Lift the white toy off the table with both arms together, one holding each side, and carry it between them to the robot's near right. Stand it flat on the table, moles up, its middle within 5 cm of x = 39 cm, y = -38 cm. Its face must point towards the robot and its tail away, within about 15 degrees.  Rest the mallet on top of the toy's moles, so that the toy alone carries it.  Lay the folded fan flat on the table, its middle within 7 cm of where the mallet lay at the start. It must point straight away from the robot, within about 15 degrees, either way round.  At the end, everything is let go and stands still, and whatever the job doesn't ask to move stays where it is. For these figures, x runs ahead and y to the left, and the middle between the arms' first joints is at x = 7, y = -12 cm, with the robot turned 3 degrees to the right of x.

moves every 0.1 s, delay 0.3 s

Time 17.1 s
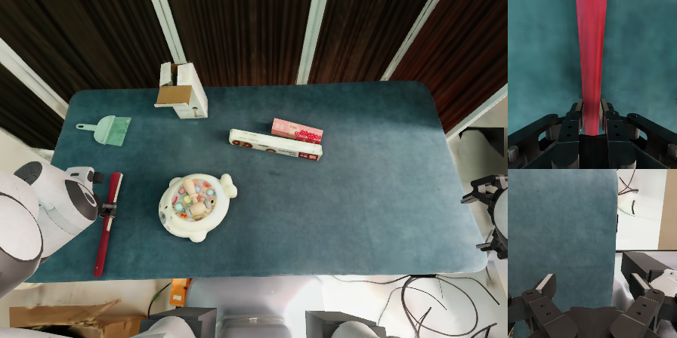C566 R609642282500600500503500400085e561560173 L379714305500600500600500503019e422560252

L500501502500500500526
L500501502500500500526
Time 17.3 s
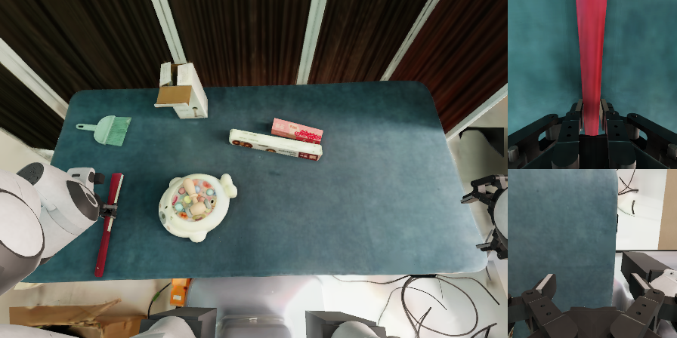C566 R609642282500600500503500400085e561560173 L379714305500600500600500503019e422561253

L500501501500500500518
L500501501500500500509
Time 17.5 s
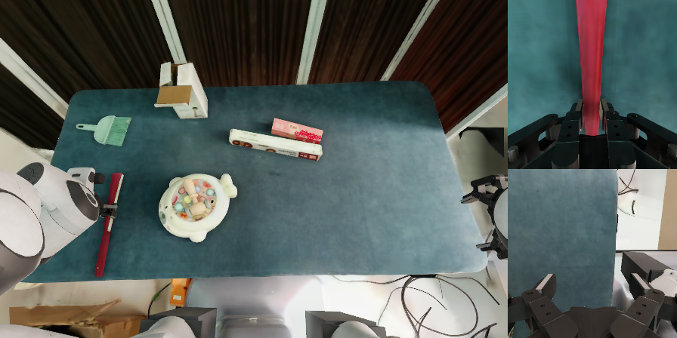C566 R609642282500600500503500400085e561560173 L379714305500600500600500503027e422561253

hold
hold
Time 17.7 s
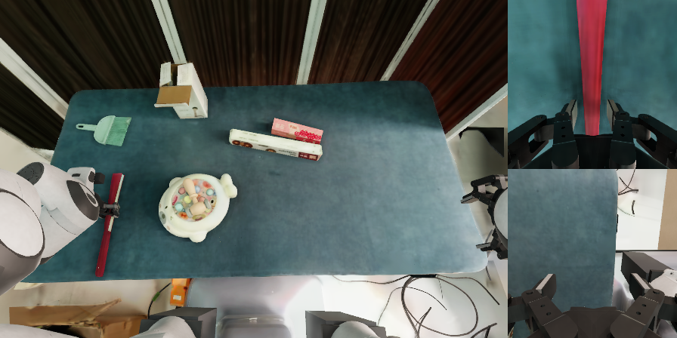C566 R609642282500600500503500400085e561560173 L379714305500600500600500503045e422561253

hold
hold
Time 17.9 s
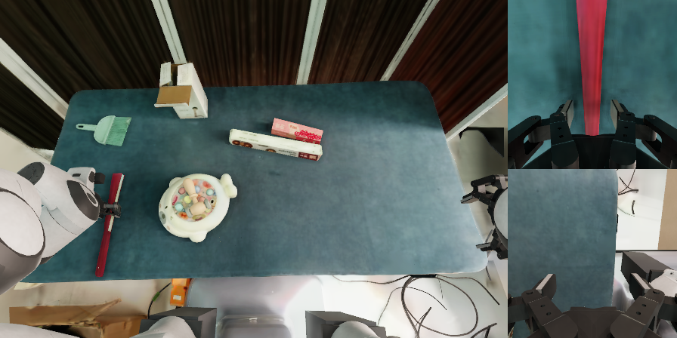C566 R609642283500600500505500400085e561560173 L379714305500600500600500503045e422561253

R489506503500496500500 L500488500
R478513507500492500500 L500476500
R459523514501487501500 L500465499500509500500
R450528518502483501500 L501465497500517500500
R443530517503481501500 L501463497501525500505
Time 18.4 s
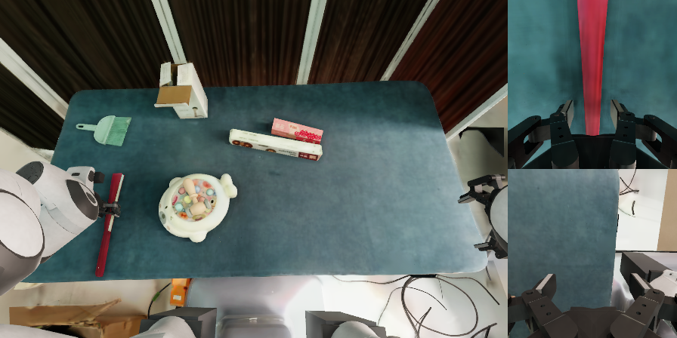C566 R605644284501600499510499400085e562560173 L379710306500600501600500503045e423559249

R442530516502481501500 L501459498502532499505
R441529513502481501500 L507460502502535499507
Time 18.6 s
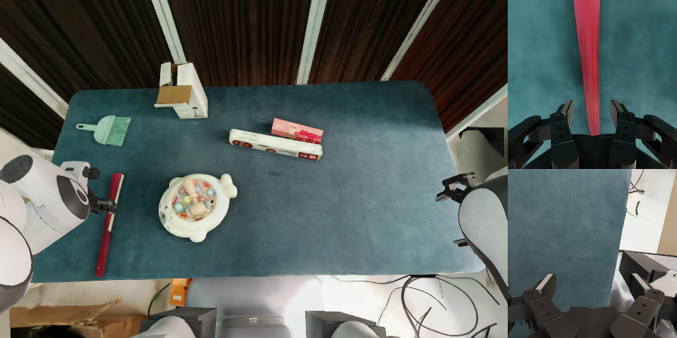C566 R591651288500600501526501403085e566560174 L379701306500600501599500485046e425555241

R440527512501481501500 L513467506502535498500
R439526508502481501500 L525481516501535498507
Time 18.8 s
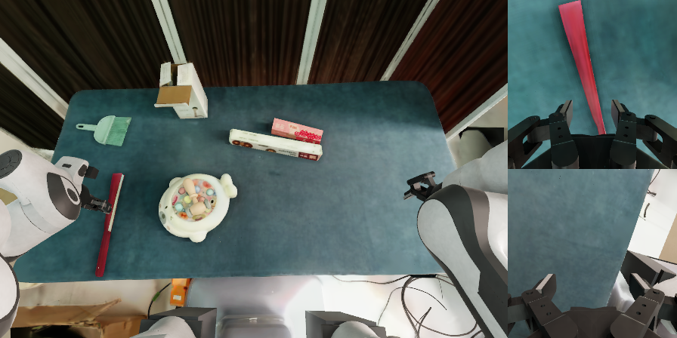C566 R582656290500600502536502407085e568559175 L379694306500600503594501467050e427553235

R439525505502481502500 L531488522501536498500
R438523502502481502500 L536494526501536498506
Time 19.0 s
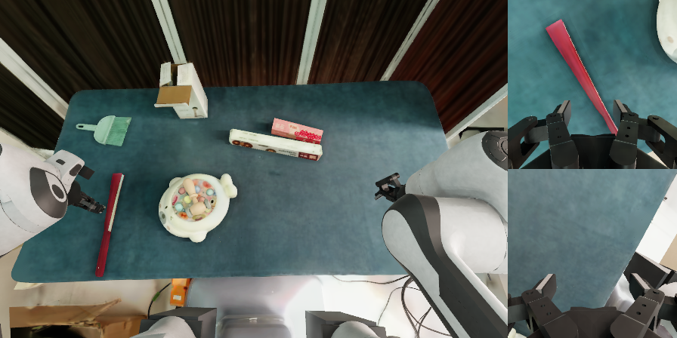C566 R569662292499600502550502413085e571558178 L381687308502600504582501443054e429552229

R437522500501480501500 L537496527501535497500
R437519497501481501500 L536497527501535496506
